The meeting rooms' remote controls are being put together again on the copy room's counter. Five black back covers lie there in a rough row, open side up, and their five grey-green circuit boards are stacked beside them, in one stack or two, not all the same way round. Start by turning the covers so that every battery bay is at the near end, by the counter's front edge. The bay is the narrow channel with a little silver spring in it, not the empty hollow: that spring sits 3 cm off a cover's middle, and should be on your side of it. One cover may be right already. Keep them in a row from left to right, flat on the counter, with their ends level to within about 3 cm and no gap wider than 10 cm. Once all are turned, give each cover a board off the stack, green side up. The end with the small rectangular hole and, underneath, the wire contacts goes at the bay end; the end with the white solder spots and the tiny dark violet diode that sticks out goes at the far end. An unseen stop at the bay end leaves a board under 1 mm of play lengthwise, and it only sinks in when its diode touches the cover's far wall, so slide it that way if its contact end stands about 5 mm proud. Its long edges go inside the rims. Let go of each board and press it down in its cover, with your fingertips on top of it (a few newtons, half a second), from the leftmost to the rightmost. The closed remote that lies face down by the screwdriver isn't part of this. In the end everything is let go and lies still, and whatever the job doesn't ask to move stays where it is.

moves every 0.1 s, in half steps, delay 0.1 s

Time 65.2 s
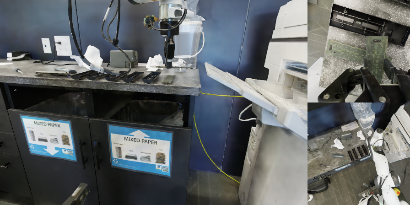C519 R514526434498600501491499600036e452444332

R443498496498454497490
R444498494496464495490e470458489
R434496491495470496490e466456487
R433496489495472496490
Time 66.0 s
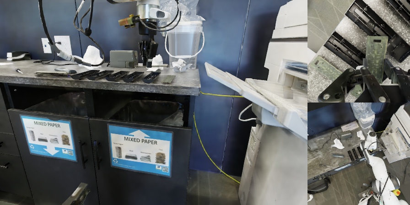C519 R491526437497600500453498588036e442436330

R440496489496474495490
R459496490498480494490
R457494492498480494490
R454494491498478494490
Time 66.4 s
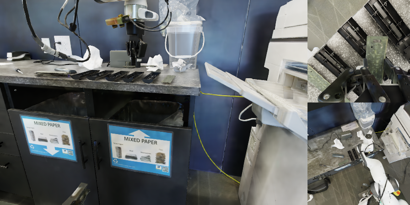C519 R479526438496600500442498581036e437433329

R445494493496474495490
R464494494498480494490
R460494496498480494490
R459496498498478494490
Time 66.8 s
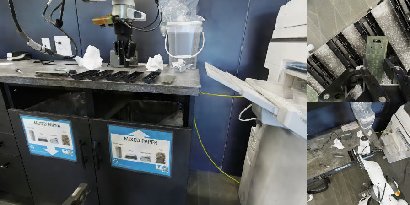C519 R467526438496600499432498573036e433430327

R447496499498474494490
R466496497498480494490
R463494500498480494490
R461494501498478494490
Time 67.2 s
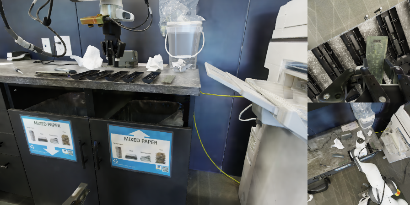C519 R455526439496600498422498563036e429429327

R451494503499474496490
R470496502500480493490
R465498503500480493490
R462500502500478493490
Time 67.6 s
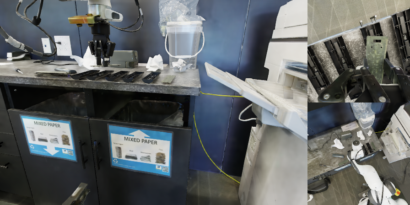C519 R443526440495600497415498552036e426429326

R456500504500476493490
R469500505500480493490
R477500506500482493490e500506503
R489500508500482493490e504508505
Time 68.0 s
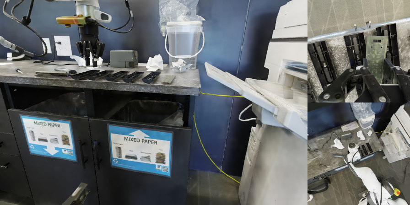C519 R431527440496600497409498540036e422429326

R495500511500484493490
R502500513501486494490
R511500515501488494490
R516498516501492494490
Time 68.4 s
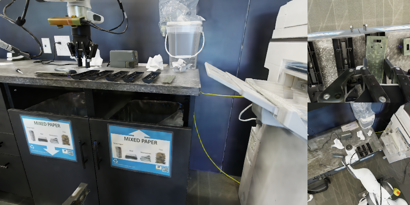C519 R424528439496600496405498531036e421429325

R523498515501496494490
R524498517500494493490
R524500517500492493490
R522502516500490493490
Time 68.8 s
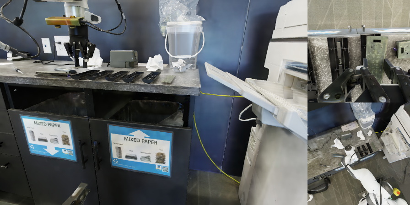C519 R421528439496600496403497525036e421429325

R519504516500490493490
R526504516500494493490
R532504517500498493490
R537502518500500493490
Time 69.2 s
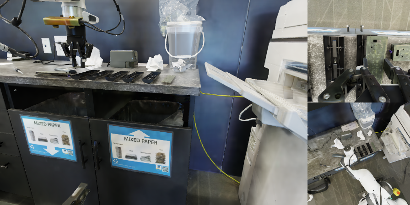C519 R419528439496600496402497519036e420429325

R539502516500502493490
R539502516499504491490
R539502516499504491490
R533504515500504493490
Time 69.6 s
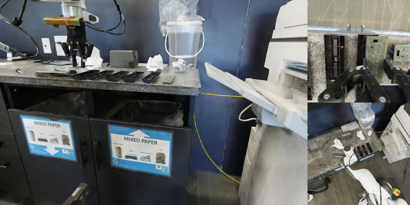C519 R420528440497600496402497518036e421429326

R527504513499506496490
R515502507
R505500504
hold
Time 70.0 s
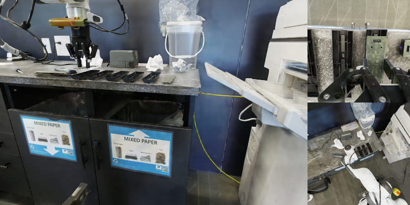C519 R424529441499600496402499519036e421431327

R496498501
R496498498
R498498497
R498500497
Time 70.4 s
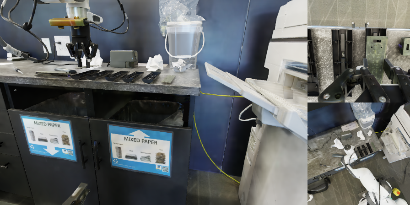C519 R424528442499600496402500520036e421432327

R498500497
R498500497
R498500497
hold
hold
R502500496
R502500496
R502500496
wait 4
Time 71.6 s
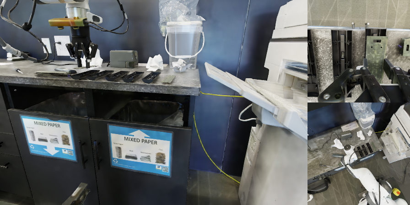C519 R424529442499600495402500520036e421432327

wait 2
R495496494
R492496489502498499490
R492508489
R495518494
R500524497
R503520500
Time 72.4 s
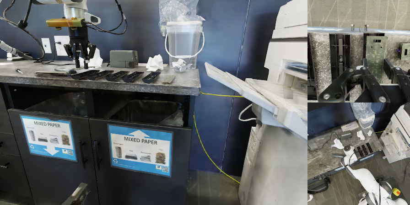C519 R422529440499600495402500520036e420430326

R504518505
R502518506
R500514507
R499514508
